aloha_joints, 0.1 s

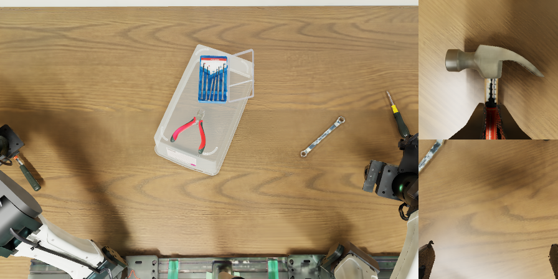R joints -38 57 42 -50 -12 -24, 201 -368 135, 44 -10 -89, -21 -98 0, 91. L joints 44 110 71 -32 1 4, 293 541 40, 22 21 -95, 65 -76 -1, 9. Camera 26 35 898, 32 -1 -95, -1 -100 0
[0.761, 1.923, 1.234, -0.554, 0.014, 0.075, 0.10, -0.660, 0.996, 0.734, -0.869, -0.208, -0.420, 0.97]

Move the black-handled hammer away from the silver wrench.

[0.765, 1.938, 1.226, -0.506, 0.028, 0.083, 0.00, -0.660, 0.996, 0.734, -0.869, -0.208, -0.420, 0.98]
